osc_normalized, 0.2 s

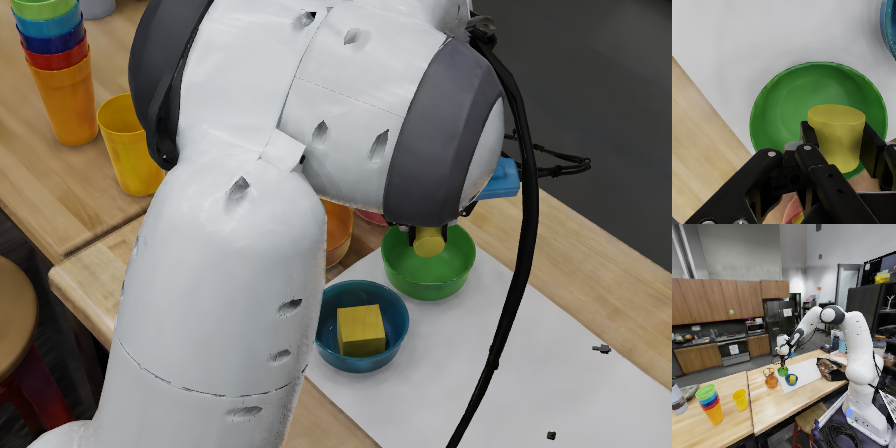R 566 149 101, 4 -3 -100, -69 72 -5, 34. Camera -161 -266 965, 56 42 -71, 60 -80 0

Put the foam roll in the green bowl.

[0.016, -0.004, -0.106, 0.005, 0.002, 0.001, 1.00]
